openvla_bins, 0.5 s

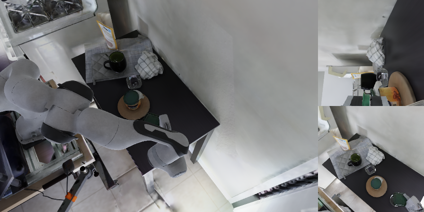R 10 69 1083, -26 -76 59, 3 61 79, 6. Camera 1097, 0 -50 -87

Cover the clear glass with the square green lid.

128 132 136 128 128 128 4
